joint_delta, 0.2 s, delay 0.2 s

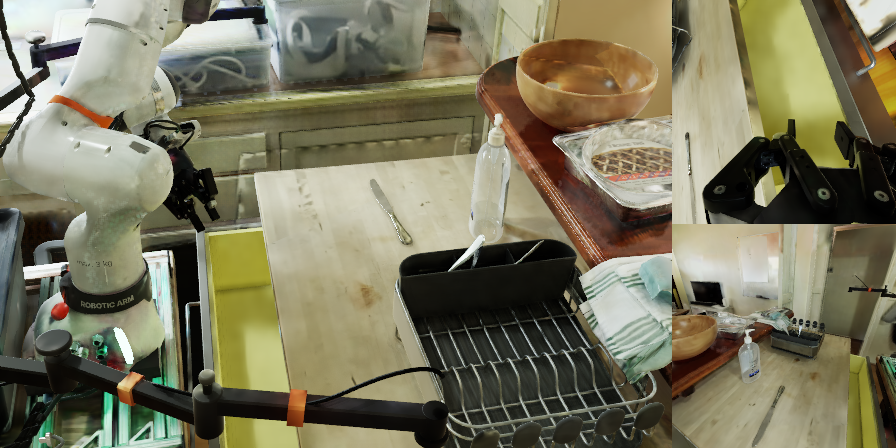R joints 58 43 24 -117 -47 104 60, 165 367 14, 39 -65 -66, -66 30 -69, 42. Camera 139 -1070 1007, 17 80 -58, 98 -20 0

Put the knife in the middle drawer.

R178165534202622885070499
